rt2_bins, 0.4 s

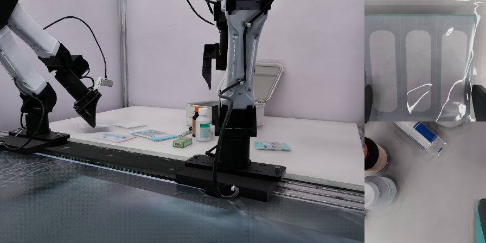R 275 -189 181, 71 31 -63, 40 -92 0, 86. L 194 274 39, 47 -41 -78, -66 -75 0, 74. Camera -570 -490 237, 87 46 -19, 47 -88 0

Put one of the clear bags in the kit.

0 128 128 128 128 128 128 0 143 123 145 129 130 132 154
